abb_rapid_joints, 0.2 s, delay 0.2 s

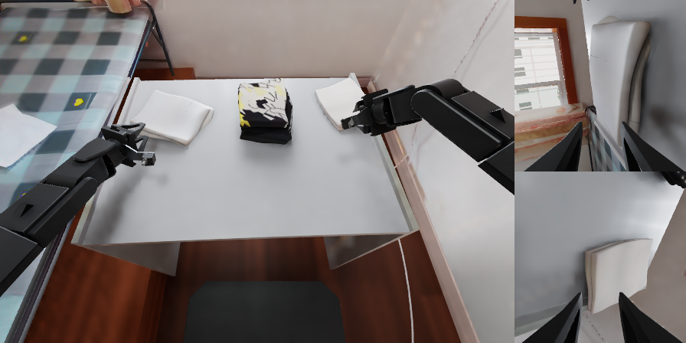R joints -45 37 52 -74 29 51 11, 674 -258 91, 56 16 -81, 76 30 58, 38. L joints 16 -42 -30 70 -47 0 12, 636 349 75, 89 -32 -34, -31 12 -94, 39. Torso joints 60. Base. Camera 219 27 572, 50 0 -86, 0 -100 0
T_ROB_R: MoveAbsJ [-44.8,37.0,51.7,-74.3,29.2,51.0,10.6], vmax, fine, tool0;
T_ROB_R: g_MoveTo 37.6;
T_ROB_L: MoveAbsJ [16.2,-41.8,-30.3,69.6,-47.4,0.0,11.8], vmax, fine, tool0;
T_ROB_L: g_MoveTo 39.0;
Set_torso [60.0];
Set_base [0.0,0.0,0.0];

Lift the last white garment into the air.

T_ROB_R: MoveAbsJ [-46.0,38.1,53.9,-71.6,31.5,49.3,5.7], vmax, fine, tool0;
T_ROB_R: g_MoveTo 37.8;
T_ROB_L: g_MoveTo 39.7;
